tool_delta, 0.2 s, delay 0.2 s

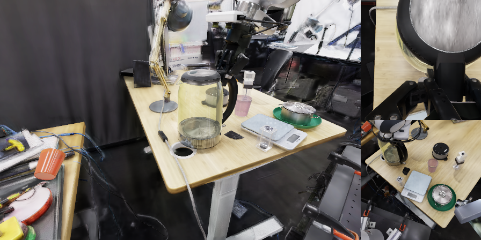R 129 172 559, -34 93 -14, -37 0 93, 35. Camera 388, -1 49 87, 100 1 0

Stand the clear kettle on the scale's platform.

R458479417493501517465
